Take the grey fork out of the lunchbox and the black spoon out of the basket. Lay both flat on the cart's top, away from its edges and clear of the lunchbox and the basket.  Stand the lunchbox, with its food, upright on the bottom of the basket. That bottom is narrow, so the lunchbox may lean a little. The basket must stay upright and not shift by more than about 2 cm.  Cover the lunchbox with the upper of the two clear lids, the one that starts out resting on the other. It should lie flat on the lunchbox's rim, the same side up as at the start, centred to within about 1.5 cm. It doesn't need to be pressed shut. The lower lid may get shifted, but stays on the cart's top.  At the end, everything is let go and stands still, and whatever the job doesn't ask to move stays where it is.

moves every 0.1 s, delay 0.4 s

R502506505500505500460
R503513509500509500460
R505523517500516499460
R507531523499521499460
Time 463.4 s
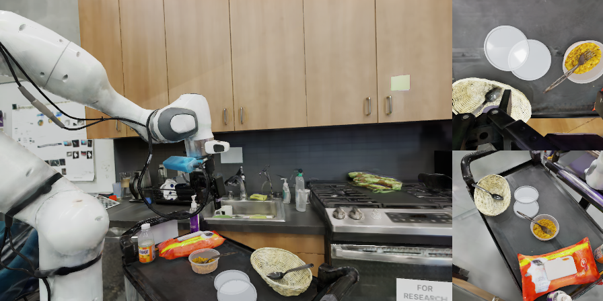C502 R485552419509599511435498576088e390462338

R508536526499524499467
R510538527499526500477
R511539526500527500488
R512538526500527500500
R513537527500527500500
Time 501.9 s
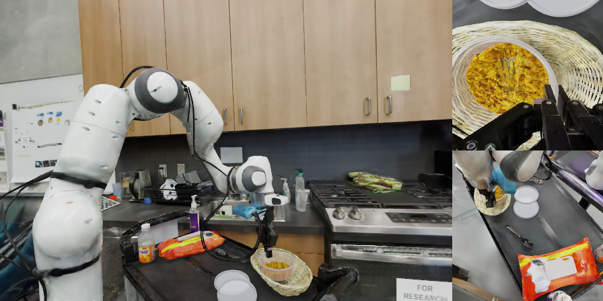C502 R533602438505599484470517594008e452468393

R502504499500500499521
R502503499500500500521
R501502499500500500521
R500500500500500500511
hold
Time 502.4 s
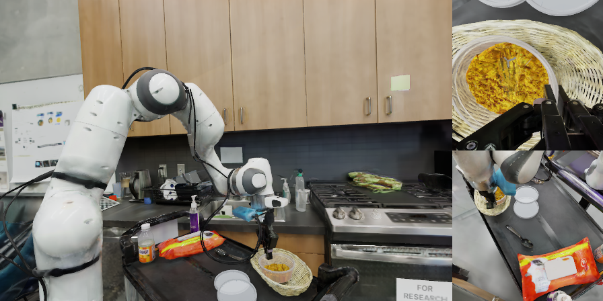C502 R534604438505599484470517594009e453468393

hold
hold
hold
hold
hold
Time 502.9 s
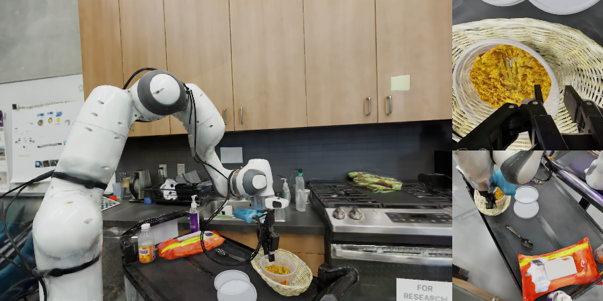C502 R534604438505599484470517594029e452468393

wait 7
R499487502
R498474504
R490466502497498498500
R480462498494495497500
R468469491490492495500
R458479484488490493500
R452490478486488492500
R451497474486488492500
R452501472486488492500
R454503472486488492500
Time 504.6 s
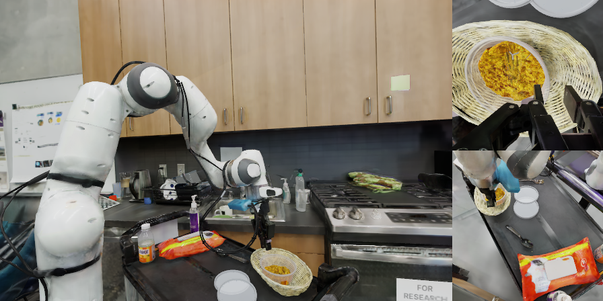C502 R529594439513597478464525590029e446464391

R456503472487488491500
R457504473487487491500
R458504474486487491500
R458504474486487490500
R459504475486487490500
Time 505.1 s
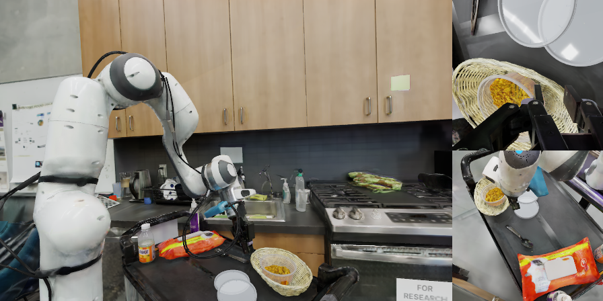C502 R513596432528589465454544577029e437459388

R462505476487488490500
R473501481491491493500
R478501483492492493500
R483499484492492493500
R483500485492493493500
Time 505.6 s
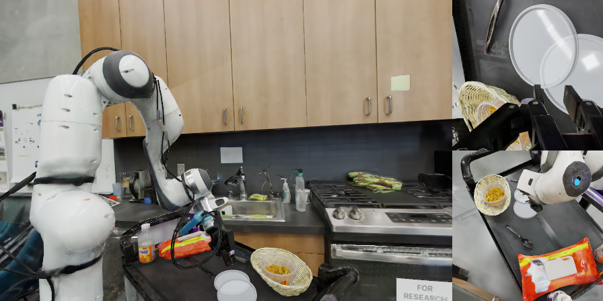C502 R498601424544579457448561559029e432458387

R485499488493494494500
R487499490494495495500
R490499492495495495500
R492500492495496496500
R493500493495496496500
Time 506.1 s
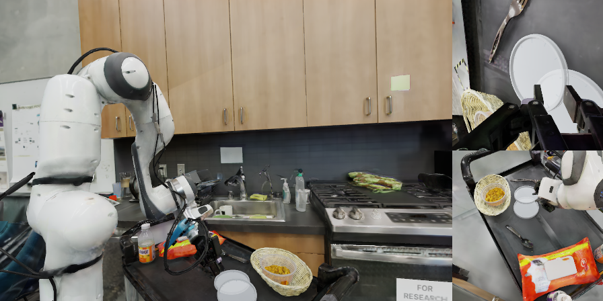C502 R490603419553572455447570548029e430458388

R493501493495496496500
R493502494496496496500
R494502494496497496500
R496501496497498497500
R499500497497499498500
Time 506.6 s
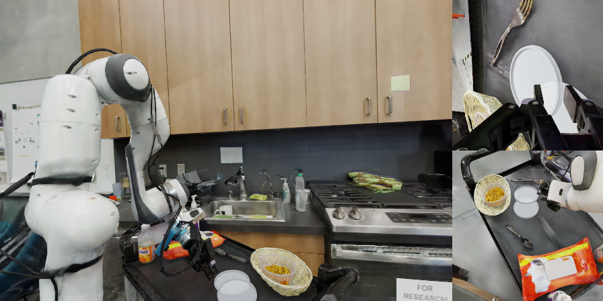C502 R486604417558568455447574543029e428458389

R500499499498499498500
R501498499
R501498499
R501498499
hold
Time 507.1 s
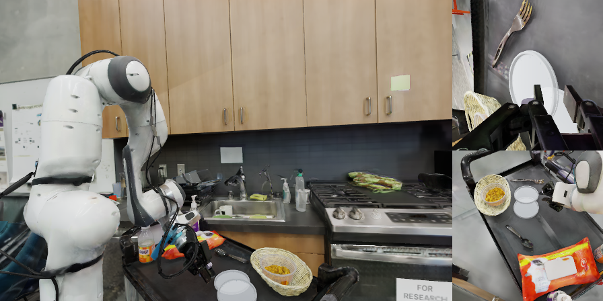C502 R485605416560566455448575540029e428458390

hold
hold
hold
hold
hold
R504507498
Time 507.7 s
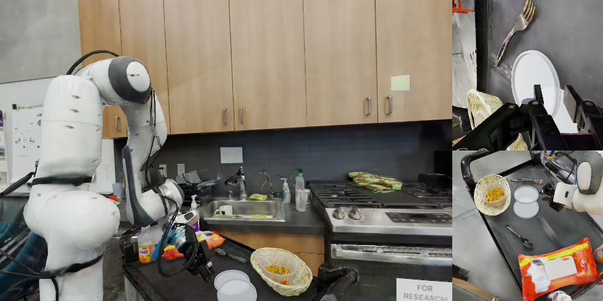C502 R485604416562564454449577539029e428458391

R507515496
R508520496
R508524496
R506522500
R504518502
R503515503501501503500
R502513504502501503500
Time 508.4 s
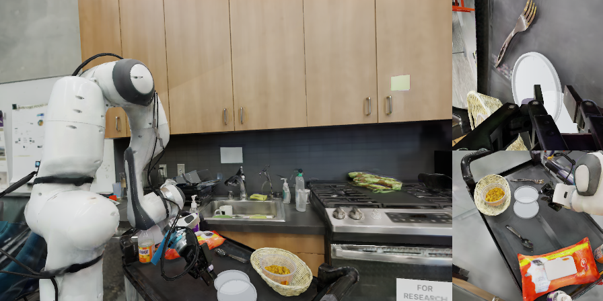C502 R486607414563562454450578537029e430460393

R502510504502501503500
R501508503502500502500
R501506503
R501505503
R504505500502501502500
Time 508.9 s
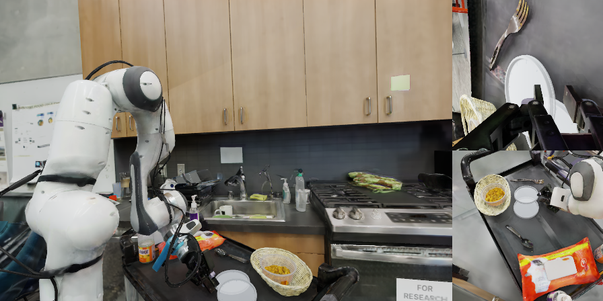C502 R487612413563562453450578537029e434462397

R507504498502501502500
R507504498
R507503497
R507503497
R506503497
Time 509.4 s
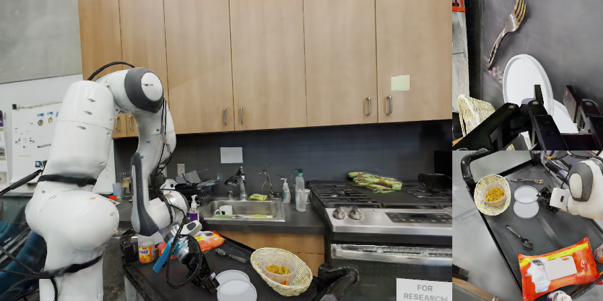C502 R488612413563563454450578537029e434462398

R506503496
R507503496
R506503496
R504503497
R501503498
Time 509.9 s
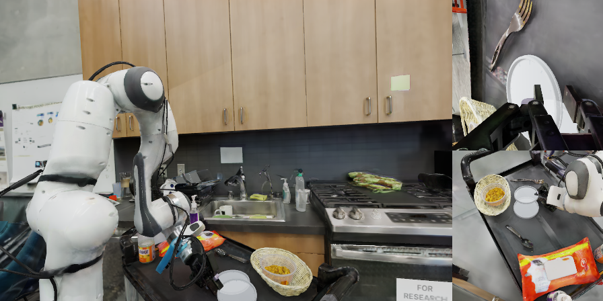C502 R491612412563563453450578538029e435462397

R500503499
R499502500
R499502500501500502470
R499502500501500502470
R500502499501500502473
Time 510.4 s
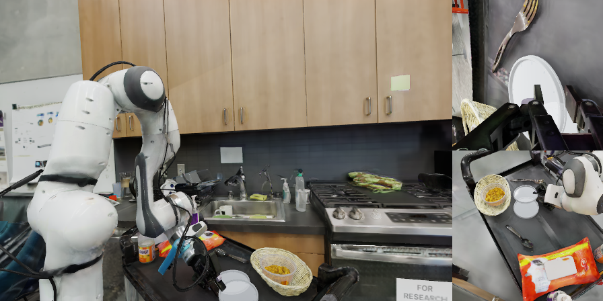C502 R492612410562563453450578538029e436462397

R500501499500500502484
R499501499500499502487
R499501500500499502488
R499501500500499502488
hold
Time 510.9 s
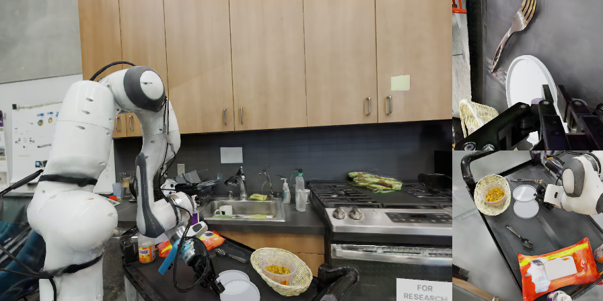C502 R492613410562563454450577539012e436462397

hold
hold
hold
hold
hold
